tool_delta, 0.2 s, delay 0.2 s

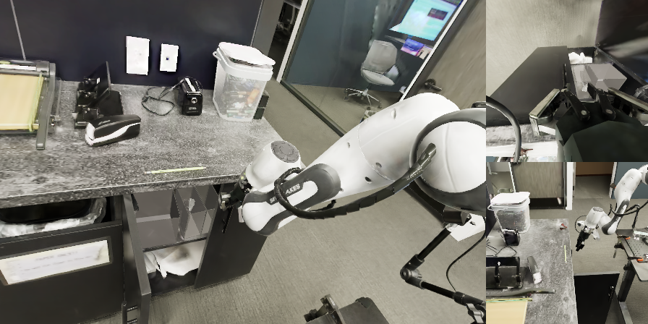R 122 635 612, -17 93 32, -92 -3 -39, 43. Camera 551, 15 59 80, 97 -25 0

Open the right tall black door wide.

R493484507502496496501
